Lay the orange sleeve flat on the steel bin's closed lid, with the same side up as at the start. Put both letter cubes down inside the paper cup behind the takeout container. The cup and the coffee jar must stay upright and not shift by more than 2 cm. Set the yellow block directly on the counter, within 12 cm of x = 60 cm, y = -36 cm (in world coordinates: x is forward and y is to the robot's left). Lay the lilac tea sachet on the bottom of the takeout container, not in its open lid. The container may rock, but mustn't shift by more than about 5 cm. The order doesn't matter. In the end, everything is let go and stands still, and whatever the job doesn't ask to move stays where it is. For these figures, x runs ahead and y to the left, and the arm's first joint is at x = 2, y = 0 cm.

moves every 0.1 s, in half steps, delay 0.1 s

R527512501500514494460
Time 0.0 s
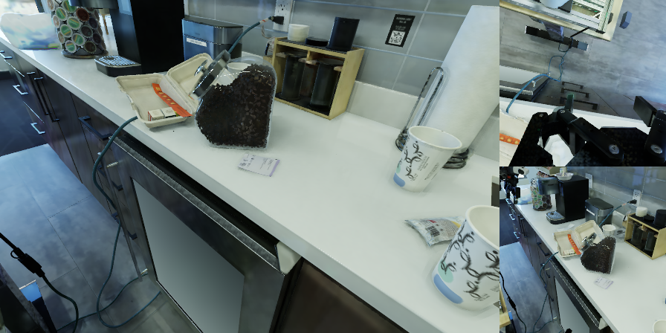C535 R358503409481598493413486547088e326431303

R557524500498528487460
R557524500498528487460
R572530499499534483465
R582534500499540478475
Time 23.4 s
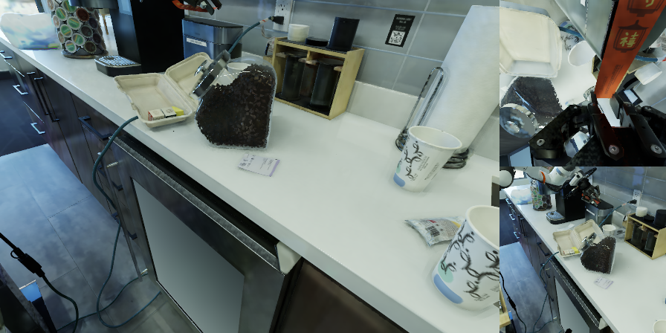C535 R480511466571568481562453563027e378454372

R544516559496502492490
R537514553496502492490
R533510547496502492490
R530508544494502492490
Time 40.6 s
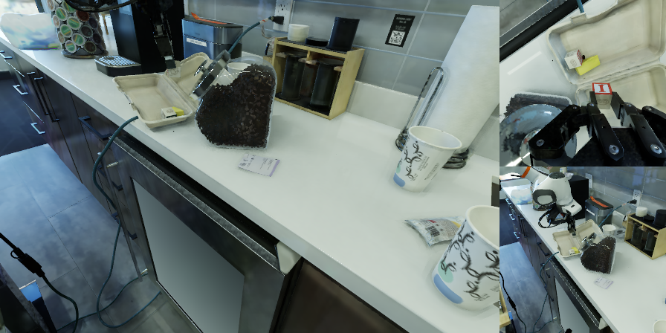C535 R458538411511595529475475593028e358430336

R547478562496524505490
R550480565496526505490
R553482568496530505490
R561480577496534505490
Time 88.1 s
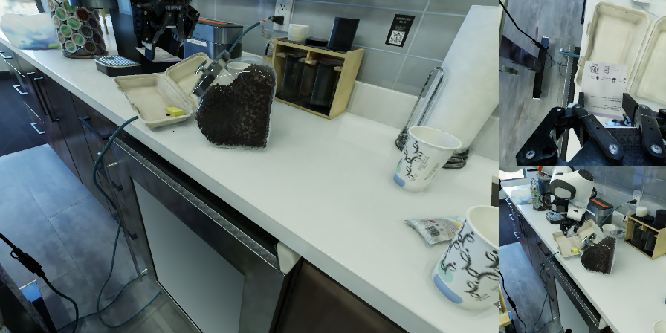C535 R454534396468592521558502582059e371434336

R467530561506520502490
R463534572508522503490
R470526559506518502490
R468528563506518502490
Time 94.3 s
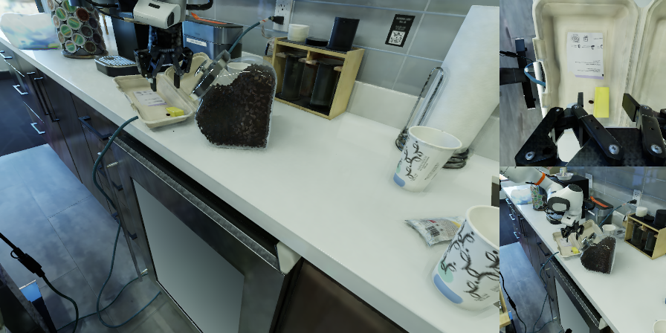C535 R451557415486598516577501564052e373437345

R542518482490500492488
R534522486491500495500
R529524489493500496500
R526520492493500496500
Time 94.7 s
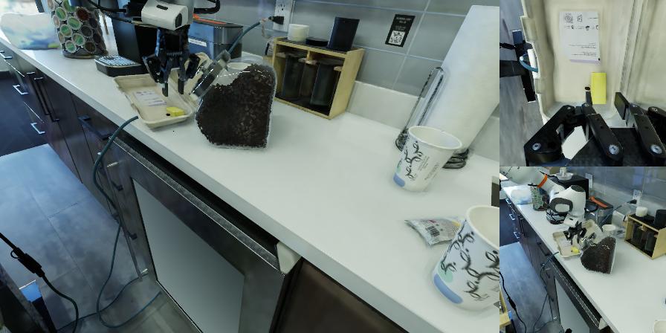C535 R455559412487598513578502563040e375438346

R522520492496498494500
R518520496496498494500
R516520495497498495500
R518522496497498495500
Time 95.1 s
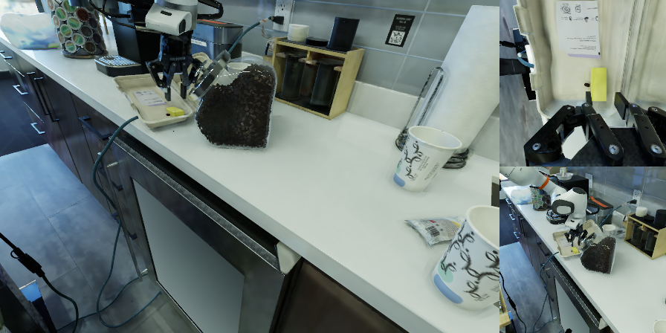C535 R456561411487598512578503563040e377439346

R518520496498498493500
R518516497498498493500
R515510499498496493500
R515508499498496493500
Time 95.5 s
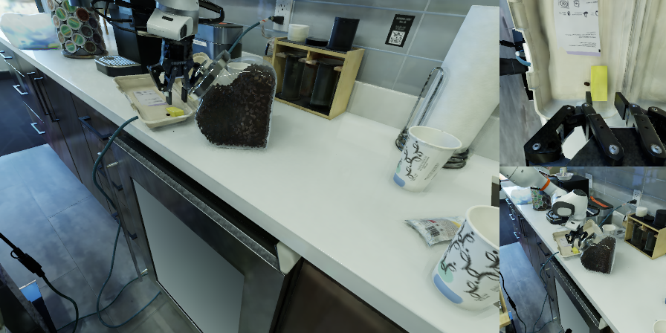C535 R457563411487598512578503562040e378439347

R515504499498496493500
R513504498498496493500
R511504499
R506504500
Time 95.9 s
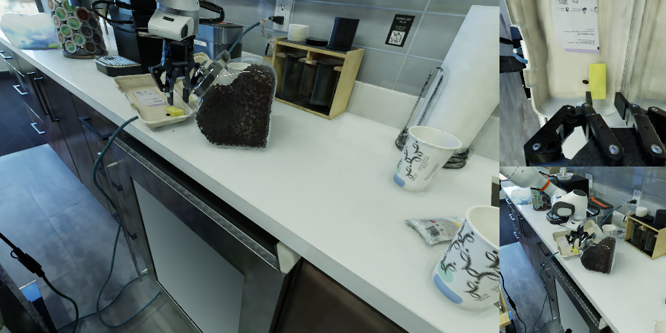C535 R458563411489599511578502563040e378440347

R502504501
hold
hold
hold
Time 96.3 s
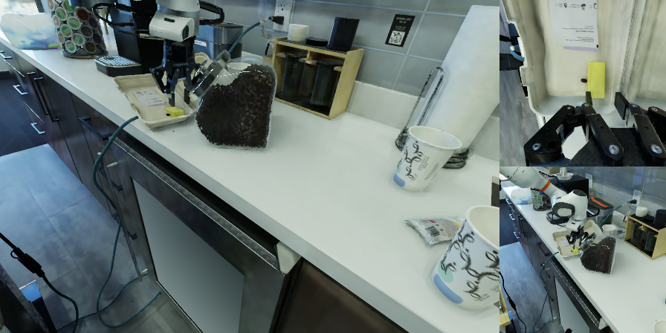C535 R459564411490599511577501564040e378440347

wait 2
R499502497
R496506494500498500500
R494512494
R492516493499498502500
R490520492
R490522492499498504500
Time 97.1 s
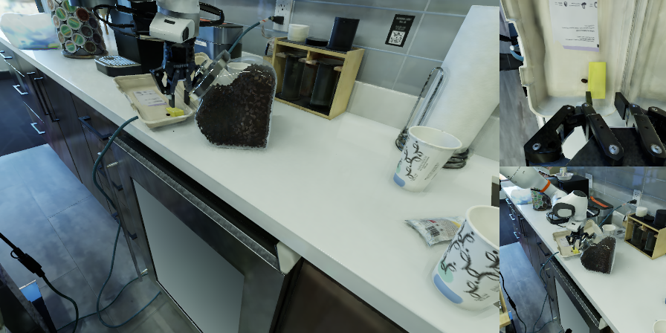C535 R458565411489599510577502563040e379440348

R490522492
R488520492499498504500
R490518492
R490518492499498504500
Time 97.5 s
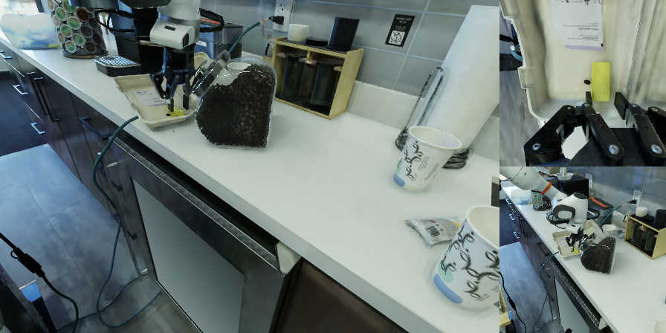C535 R458568410488599510577504563040e380441348

R489516494
R491512495
R493508496
R493504496
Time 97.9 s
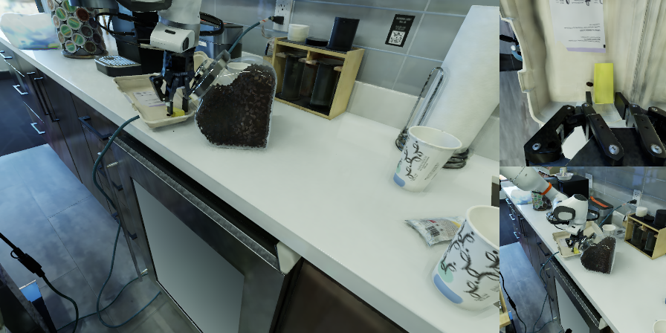C535 R457570410487599509577505563040e380442348

R495502496
R494502498
R494502498
R494502498
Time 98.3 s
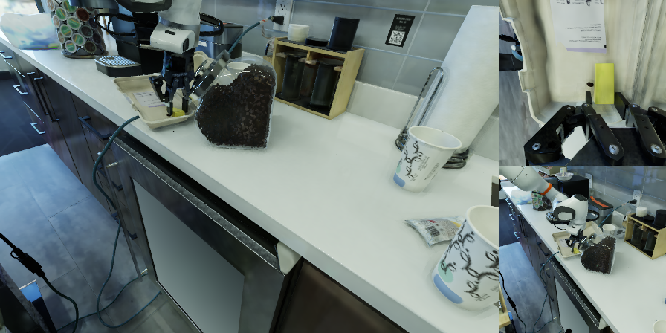C535 R457570410487599509577505564040e380442348

R494502498
R494502498
R496500499
hold
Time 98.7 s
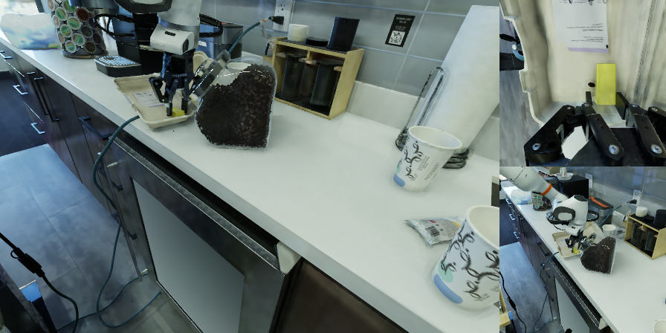C535 R457570409486599509577505564040e380442349

hold
hold
R498498499502500501460
R498498499502500501460
R498498499502500501463
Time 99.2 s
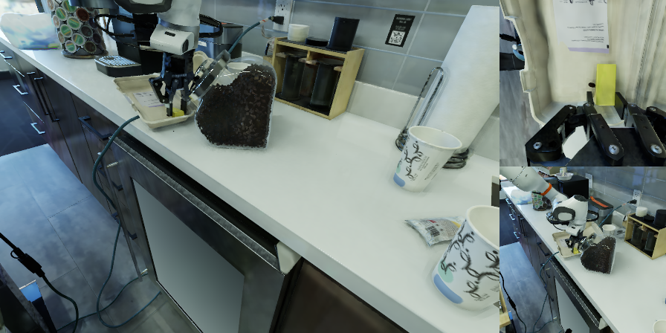C535 R457570409486599509576505564028e380442349

R500498500502500501472
R500498500502500501473
R500498500502500501473
R500498500
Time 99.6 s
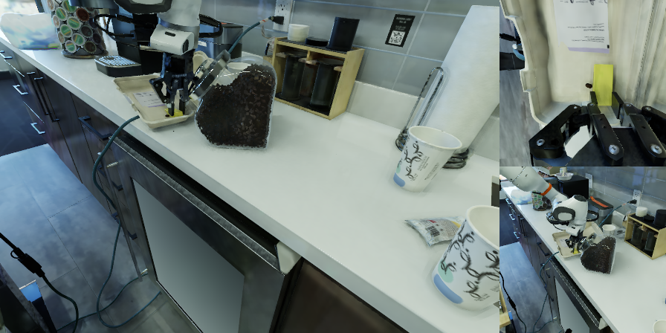C535 R457570409486599509576505565027e380442348

R500498500
hold
hold
R494476498
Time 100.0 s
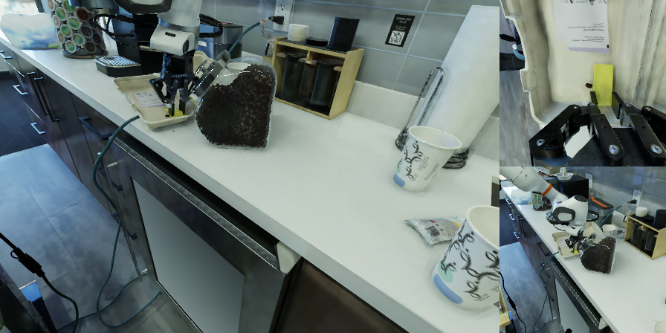C535 R457570409486599509576505565027e380441348

R493454496
R488434492
R483420488
R481436487
R482460490
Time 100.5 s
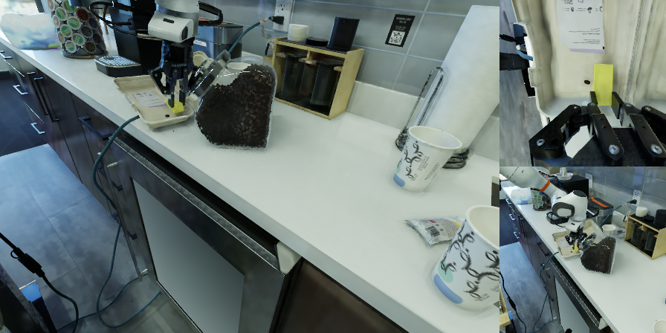C535 R457561409487599511576503565027e377439346

R484482491
R485496493496502505490
R489500494496502505490
R491498495
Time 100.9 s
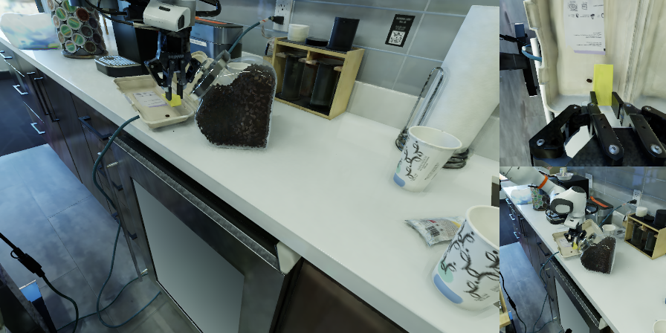C535 R456559408487599510576503565027e375438345

R494496498
R498496499
R500496500
R502496501
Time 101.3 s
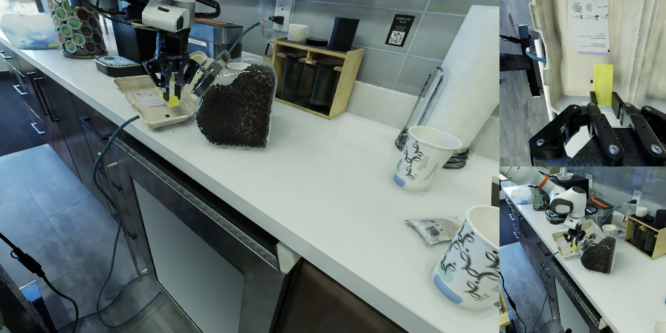C535 R455560408485598510576505564027e375438345

R504496501
R504496501
R504498501
hold
